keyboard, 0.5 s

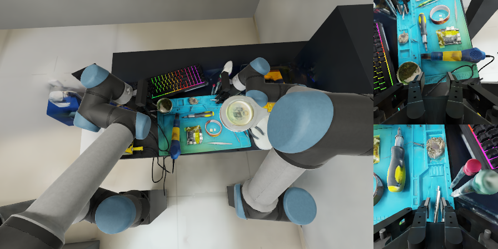R 153 871 439, -47 88 -6, -2 6 100, 20. L -157 721 311, 46 89 -1, -4 0 -100, 40. Camera 898, -1 95 32, 100 2 0

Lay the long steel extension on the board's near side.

R> x20
